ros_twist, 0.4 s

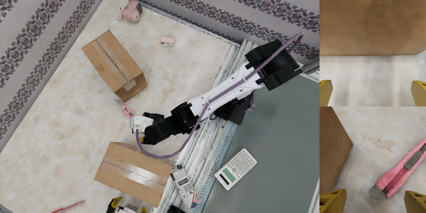R 267 -4 80, 59 32 -74, 42 -90 -6, 61. L 175 259 76, 6 -66 -75, -99 -10 1, 81. Camera 171 6 767, 11 -17 -98, -89 -46 -2

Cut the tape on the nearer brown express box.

right_twist: {linear: {x: 0.014, y: -0.017, z: -0.014}, angular: {x: -0.09, y: 0.03, z: -0.54}}
right_gripper: {position: 0.058}
left_twist: {linear: {x: 0.000, y: 0.000, z: 0.000}, angular: {x: 0.00, y: 0.00, z: 0.00}}
left_gripper: {position: 0.081}
